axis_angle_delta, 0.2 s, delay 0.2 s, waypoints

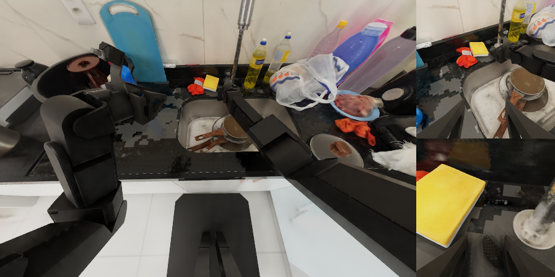R 789 -63 12, 89 15 -43, 16 -99 -1, 39. L 480 165 232, 80 -45 -40, -49 -87 -1, 45. Base. Camera 217 23 451, 50 0 -87, -1 -100 -1

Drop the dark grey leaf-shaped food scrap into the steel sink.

right position: 0.1 -0.1 -0.1; rotation: 0.12 0.53 -0.84 0.4; gripper: 4.0
left position: -0.1 0.0 0.0; rotation: 0.02 -0.83 -0.56 0.5; gripper: 4.5
base: 0.0 0.0 0.0
